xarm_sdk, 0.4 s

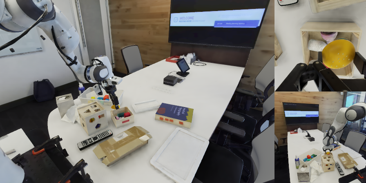R 620 146 120, 8 -15 -98, 43 90 -10, 58. Camera 79 -489 643, 69 57 -45, 63 -78 -2
arm.set_servo_cartesian([620.2, 145.8, 120.2, -174.1, 8.1, 155.1])
arm.set_gripper_position(561)

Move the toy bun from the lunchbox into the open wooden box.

arm.set_servo_cartesian([637.9, 138.8, 110.1, -175.8, 8.9, 156.2])
arm.set_gripper_position(177)
